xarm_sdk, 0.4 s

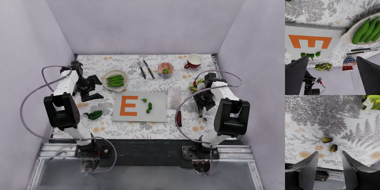R 243 -347 61, 7 1 -100, 30 -95 1, 43. L 329 284 134, 13 -26 -96, 97 24 7, 92. Camera -198 2 934, 53 2 -85, 2 -100 -2
right.set_servo_cartesian([242.9, -347.2, 60.8, 179.4, -4.1, 17.5])
right.set_gripper_position(394)
left.set_servo_cartesian([329.2, 283.8, 133.6, 175.7, 16.6, 102.5])
left.set_gripper_position(845)

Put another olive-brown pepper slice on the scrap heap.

right.set_servo_cartesian([229.4, -347.2, 47.3, 180.3, -4.2, 18.4])
right.set_gripper_position(399)
left.set_servo_cartesian([329.1, 283.6, 133.6, 175.7, 16.7, 102.5])
left.set_gripper_position(847)
